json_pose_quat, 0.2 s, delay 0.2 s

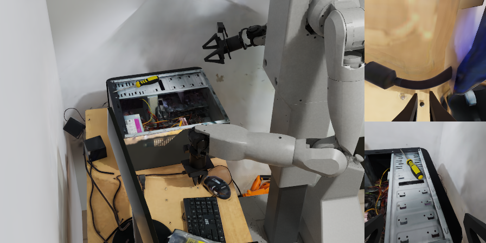R 291 -333 276, 93 -12 -35, -13 -99 1, 89. L 417 126 18, 1 -1 -100, -99 -15 -1, 13. Camera 710 1478 1378, -14 -78 -62, -98 17 0
{"right": {"position": [0.291, -0.333, 0.276], "rotation": [0.039, 0.819, -0.051, 0.571], "gripper": 0.089}, "left": {"position": [0.417, 0.126, 0.018], "rotation": [0.001, 0.758, -0.652, 0.006], "gripper": 0.013}}

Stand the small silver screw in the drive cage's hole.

{"right": {"rotation": [0.039, 0.819, -0.052, 0.571]}, "left": {"position": [0.416, 0.130, 0.017], "rotation": [-0.003, 0.760, -0.650, 0.004], "gripper": 0.014}}
